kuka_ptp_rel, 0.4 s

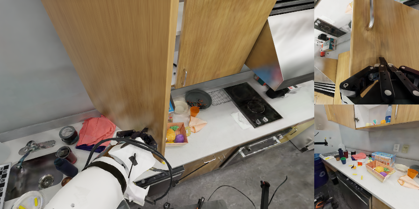R joints -40 -69 33 -112 17 105 22, 350 163 713, 73 -38 -57, 46 89 0, 1. Camera 91 159 1174, 62 -9 -78, -15 -99 0

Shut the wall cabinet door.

PTP_REL {A1 2.13, A2 8.68, A3 -2.95, A4 -4.76, A5 1.14, A6 14.30, A7 -9.75}
GRIP(0.4)
